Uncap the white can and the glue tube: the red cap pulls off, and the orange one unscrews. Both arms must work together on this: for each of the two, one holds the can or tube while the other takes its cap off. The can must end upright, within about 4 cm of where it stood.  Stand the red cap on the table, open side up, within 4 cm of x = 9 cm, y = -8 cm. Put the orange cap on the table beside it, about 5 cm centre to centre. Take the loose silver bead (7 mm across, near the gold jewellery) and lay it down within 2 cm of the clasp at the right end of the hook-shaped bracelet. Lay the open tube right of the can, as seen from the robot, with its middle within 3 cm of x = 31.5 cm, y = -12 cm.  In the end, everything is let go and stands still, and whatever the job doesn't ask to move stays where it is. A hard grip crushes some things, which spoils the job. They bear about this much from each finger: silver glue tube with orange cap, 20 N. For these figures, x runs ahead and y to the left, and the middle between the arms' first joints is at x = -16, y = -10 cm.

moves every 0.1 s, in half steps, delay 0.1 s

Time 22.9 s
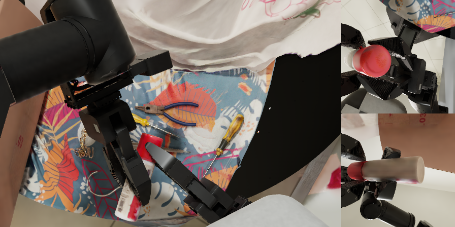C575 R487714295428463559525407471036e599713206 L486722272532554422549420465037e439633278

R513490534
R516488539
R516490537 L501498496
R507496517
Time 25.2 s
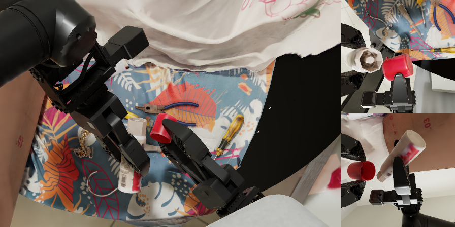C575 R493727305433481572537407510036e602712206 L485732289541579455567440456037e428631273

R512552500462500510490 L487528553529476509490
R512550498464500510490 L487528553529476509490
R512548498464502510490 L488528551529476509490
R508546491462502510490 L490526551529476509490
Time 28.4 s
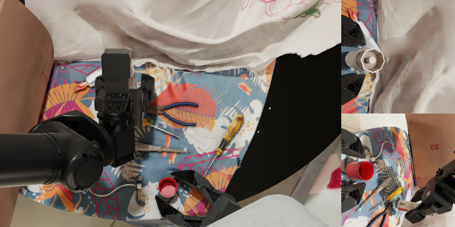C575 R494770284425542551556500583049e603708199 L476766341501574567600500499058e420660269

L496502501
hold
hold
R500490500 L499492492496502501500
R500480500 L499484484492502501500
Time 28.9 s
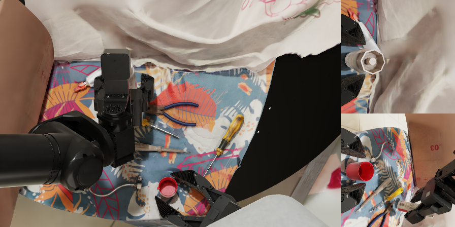C575 R494769284425543551556500583049e604708198 L476767340500575566600501499059e419658269

R500462500 L499460469484504499500
R500450498 L501444456476506500500
R500456500 L500438464476514500500
R502468500 L499444469477518502500
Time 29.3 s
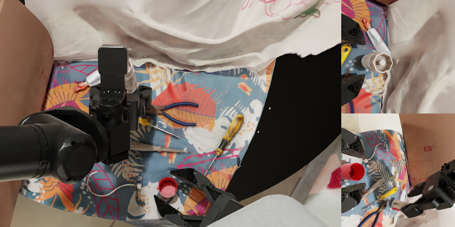C575 R493760284425542551556500583049e605707197 L476759331503585552600500493059e416648267

R504488501 L486460484481524505485
R502496502 L489472494485530504485
L476482500487530506488
L476484500485530506495
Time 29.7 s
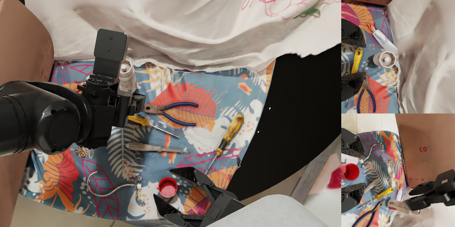C575 R493759284425542550556500583049e606706197 L474754327510592539596501473046e416637266

L476486500485530508500
L475484502487530508500
L477490504487532508500
L476494510487532508500
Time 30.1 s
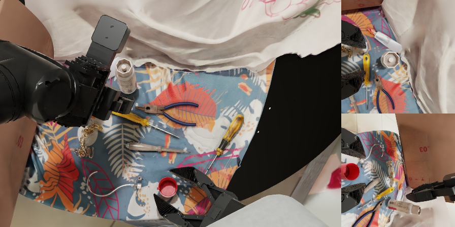C575 R493759284425542551556500583049e606706197 L470752326513596524587500451045e421631269

L476504522488530510488
L474514534488530510488
L476522539490530511491
L476524535492526511500
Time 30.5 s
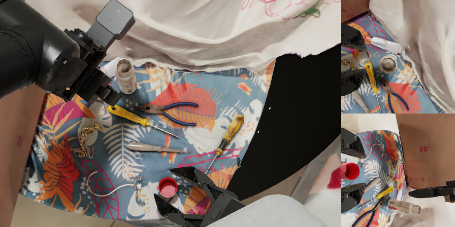C575 R493759284425542551556500583049e606706197 L465754331512598513573501432034e429631274

L484520526492520509500
L487516520495514507500e522530514
L487514518495512505500e513532510
L496512514495510503500
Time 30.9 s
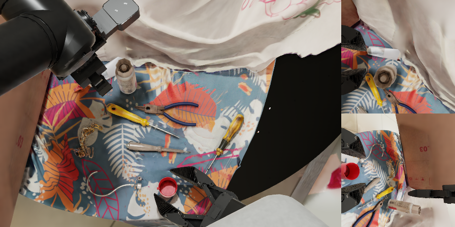C575 R493759284425542551556500583049e606706197 L462758336507599507564501423034e436635277

L498508514497510504500
L496508510495510503500
L493506507498506502500e500520502
L494506509498504502500e496522501
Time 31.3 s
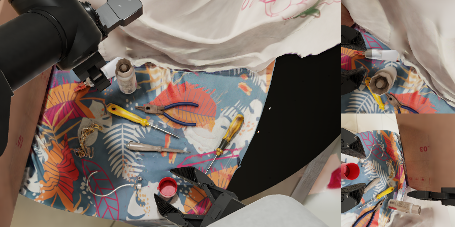C575 R493759284425542551556500583049e606706197 L461759338505600505558502418034e439638279

L499508508496506501500
L501506508498506502500
L499504504
hold
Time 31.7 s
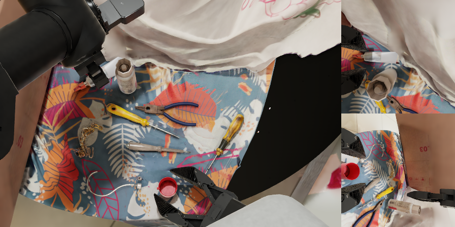C575 R493759284425542551556500583049e606706197 L460760340505600503556500417034e440641279

hold
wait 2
L500506500
L498514502500502500500
L497530504500504500500
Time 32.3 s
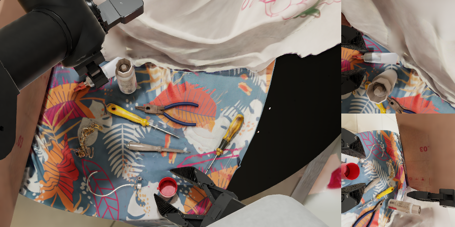C575 R493759284425542551556500583049e606706197 L460761340505600503555500416034e440643280

L497536504500504500500
L498534502e494538499
L498526502500502500500e492536497
L506522501
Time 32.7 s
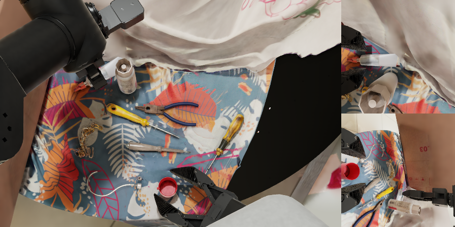C575 R493759284425542551556500583049e606706197 L459768341504600504553501415034e441648280

L504518501
L502516502
L502514500
L500510500
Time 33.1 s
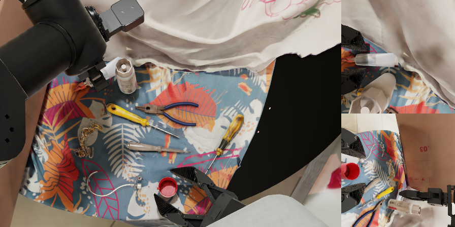C575 R493759284425542551556500583049e606706197 L460771341505600504553501415034e441652280

L500510500e492522497
L500512500e493524495
L509510497499500496494
L502502500500500498494
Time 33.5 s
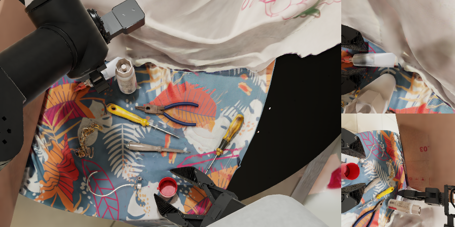C575 R493759284425542551556500583049e606706197 L460773341505600503552500415032e440655279

L498498502500500500489
L500498500500500500489
L500498500500500500491
L500498502500500500494
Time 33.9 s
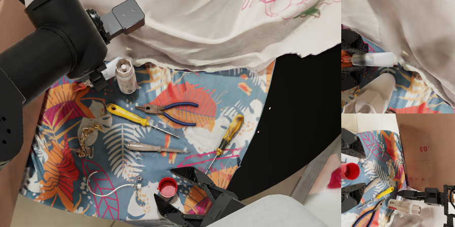C575 R493759284425542551556500583049e606706197 L460773341505600503552500415024e440655279

L500500500500500500494
L500500500500500500494
L500500500500500500504
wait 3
R502498500495502503480 L494496497
R504498501492504509480 L491492494
R505492505485506516485 L483474491
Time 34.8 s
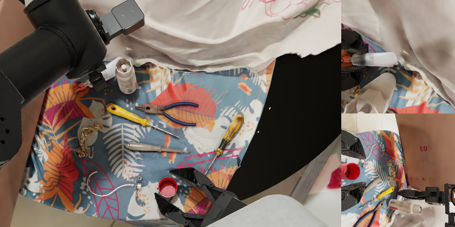C575 R493758284424541550557504582035e605706196 L459773341505600503552500415024e438653279

R509494508478508523495 L482458489
R512490512475512526500 L485446492502490500500
R515492510474512524500 L493442491504484499500
R513490510474510526500 L500448490507476495500e455482481
